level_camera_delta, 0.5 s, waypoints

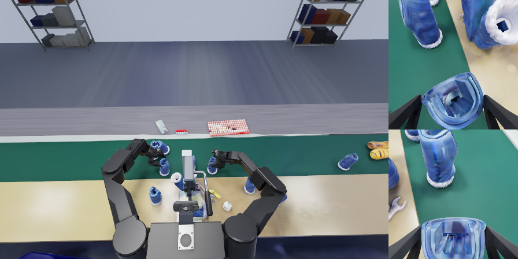R 129 1102 637, -69 69 24, 31 -2 95, 67. L -218 1093 627, 69 71 -16, -23 0 -97, 70. Camera 1227, 0 77 64, 100 0 0

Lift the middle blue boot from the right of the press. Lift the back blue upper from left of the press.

R501500502500500499459 L497500502500499500459
